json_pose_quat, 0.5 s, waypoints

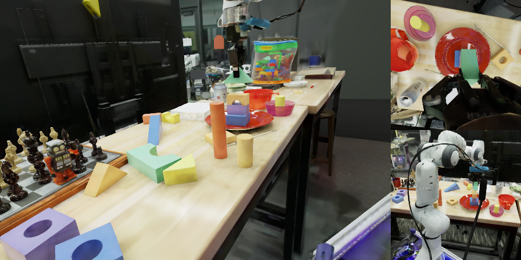R 565 26 191, -2 -1 -100, -53 85 0, 35. Camera -72 596 275, 82 -48 -32, -52 -85 -8
{"arm": {"position": [0.565, 0.026, 0.191], "rotation": [0.010, 0.276, -0.961, 0.004], "gripper": 0.035}}

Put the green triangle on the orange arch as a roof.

{"arm": {"position": [0.563, 0.028, 0.157], "rotation": [-0.002, 0.261, -0.965, 0.002], "gripper": 0.000}}
